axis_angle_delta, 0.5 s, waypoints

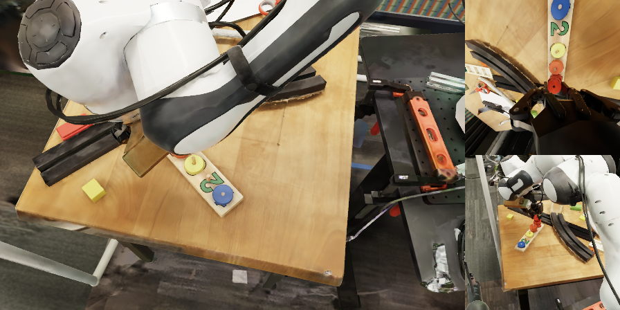R 652 65 77, -12 -31 -94, 75 59 -29, 36. Camera 525 410 634, 1 -45 -89, -100 -1 0

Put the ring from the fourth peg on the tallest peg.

position: 0.0 0.2 -0.6; rotation: 0.84 -0.47 -0.27 0.6; gripper: 0.0
